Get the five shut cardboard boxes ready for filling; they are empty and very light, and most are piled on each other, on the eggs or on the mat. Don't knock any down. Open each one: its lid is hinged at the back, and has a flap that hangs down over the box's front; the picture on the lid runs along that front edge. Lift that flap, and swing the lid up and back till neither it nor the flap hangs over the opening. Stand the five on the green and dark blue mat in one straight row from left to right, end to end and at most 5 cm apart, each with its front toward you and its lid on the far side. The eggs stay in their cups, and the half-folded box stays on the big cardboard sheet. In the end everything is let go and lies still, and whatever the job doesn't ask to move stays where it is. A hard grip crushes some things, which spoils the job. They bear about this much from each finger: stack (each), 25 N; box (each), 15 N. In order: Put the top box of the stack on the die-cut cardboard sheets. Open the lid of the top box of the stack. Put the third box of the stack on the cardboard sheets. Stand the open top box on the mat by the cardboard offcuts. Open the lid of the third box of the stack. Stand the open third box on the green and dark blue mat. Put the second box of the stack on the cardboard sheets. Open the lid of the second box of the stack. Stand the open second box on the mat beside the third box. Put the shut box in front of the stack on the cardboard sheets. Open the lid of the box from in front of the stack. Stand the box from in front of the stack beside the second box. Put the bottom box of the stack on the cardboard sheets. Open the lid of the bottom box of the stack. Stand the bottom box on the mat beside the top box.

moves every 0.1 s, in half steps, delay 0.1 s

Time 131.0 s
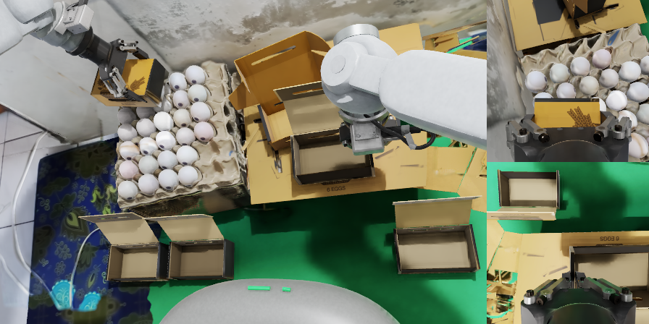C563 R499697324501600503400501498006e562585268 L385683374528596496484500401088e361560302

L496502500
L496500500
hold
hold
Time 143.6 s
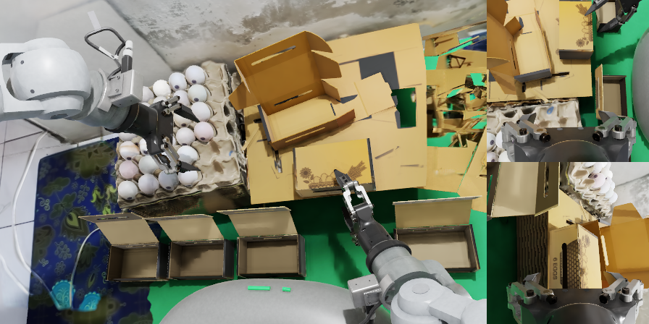C563 R482701310460549578498415553096e576609220 L424668326527596504504503400096e354528288

R493502509 L480492500
R493504509 L478492500
R495502509 L484494500
R495500507 L488494499
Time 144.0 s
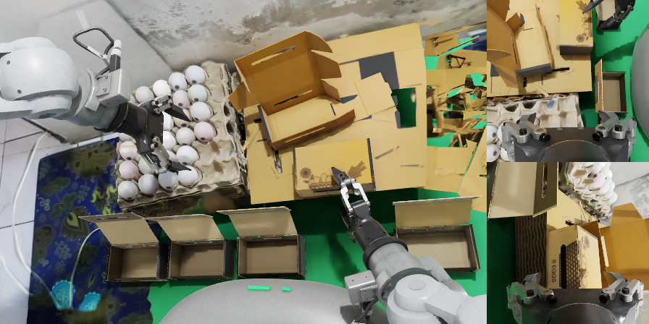C563 R481701311460549578499415553096e576611221 L420667326527596504503503400096e352527286

R497502506 L488496499
R497502506 L488496499
R497502506 L488496497
R494502505 L490496499
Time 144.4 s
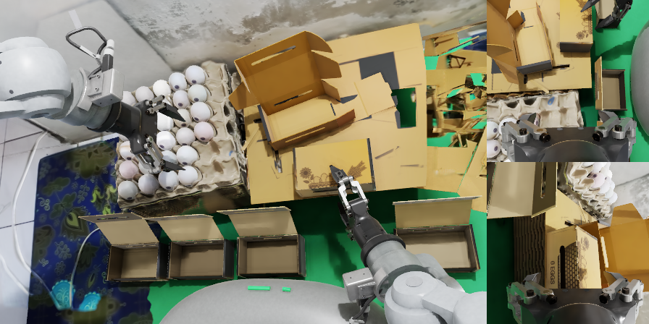C563 R480702312460549578499415553096e575611221 L418666326527596504503503400096e350526284

R496502504e495508492 L494498499
R498500502e497508492
hold
hold
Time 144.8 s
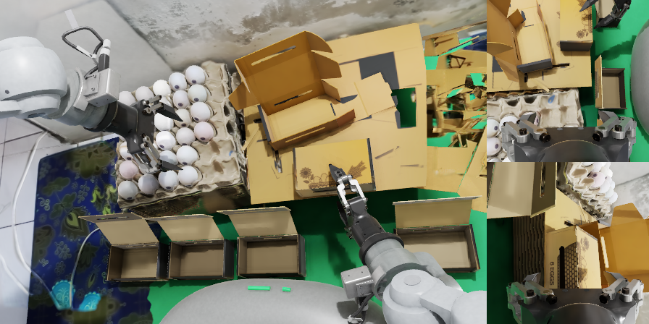C563 R480702313461549578499415553096e574612221 L417666326527596504504503400096e350526284

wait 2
R498500516
R497500532
R500496536
R501496528
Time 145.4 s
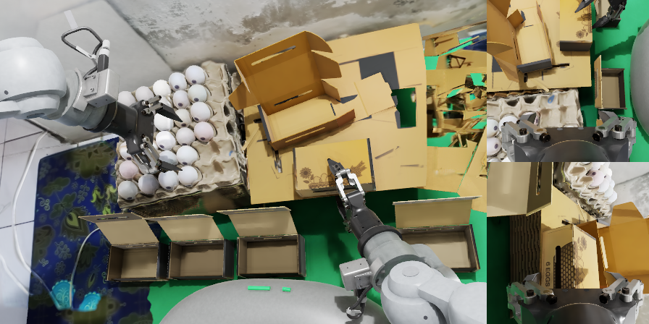C563 R479702317460549578498415553096e574613222 L417665326527596504504503400096e349525284

R500494516
R501486512
R500472504
R502460502e510488481
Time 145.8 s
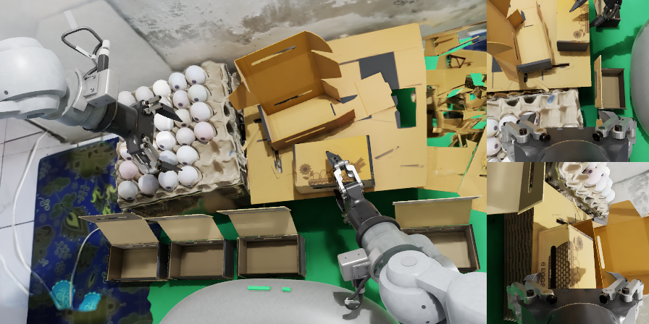C563 R479700319460549577498415553096e574613223 L417665326527596504504503400096e349525284

R502450500e512484477
R504442500
R503476512
R502516524
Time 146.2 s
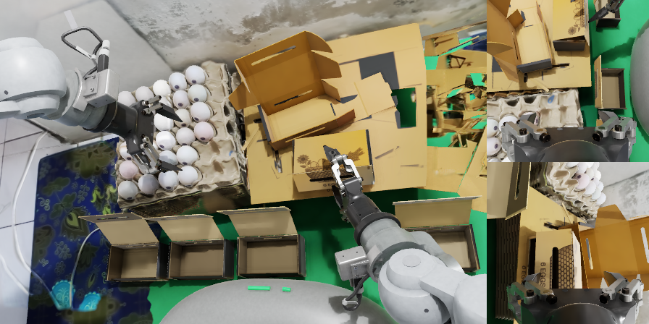C563 R479692319460549578498415553096e576610220 L417665326527596503504503400096e349525284

R502498518
R501458510
R501434508e512480483
R503432510e512480481
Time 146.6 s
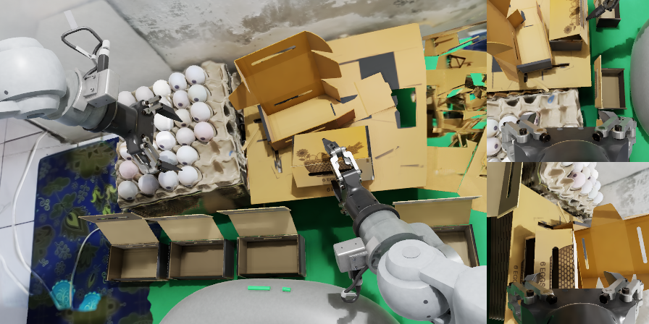C563 R479689321460549577498415553096e576609221 L417665326527596504504503400096e349525284

R502474524
R502520536
R502496524
R503446508
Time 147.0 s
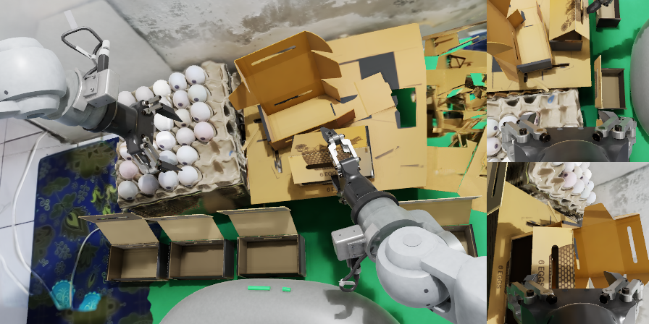C563 R479685325460549577498415553096e576609220 L417665326527596504504503400096e349525284

R500416500
R502416496e516474476
R502424502496500500500e512478481
R503428510490502501500
